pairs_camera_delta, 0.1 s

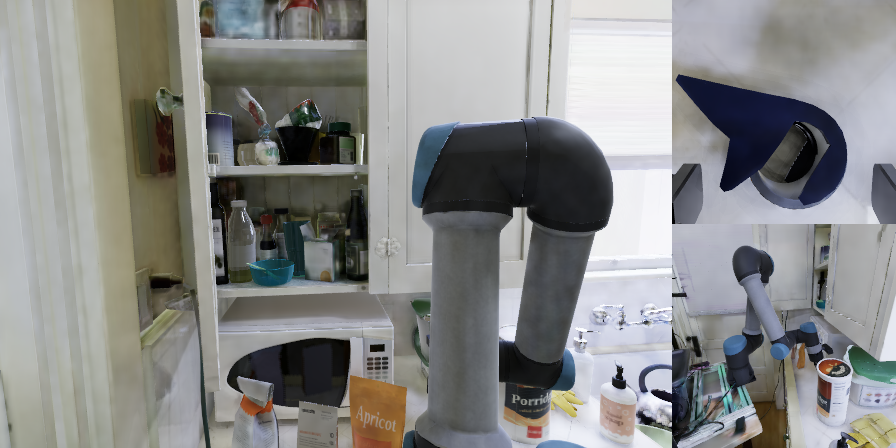R 296 441 856, 10 92 39, 98 -15 10, 75. Camera 609, -1 -99 -11

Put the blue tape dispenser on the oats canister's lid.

position x=+4 y=+34 z=+15 rotation rx=+0.1 ry=+0.5 rz=+0.1 grip=-40
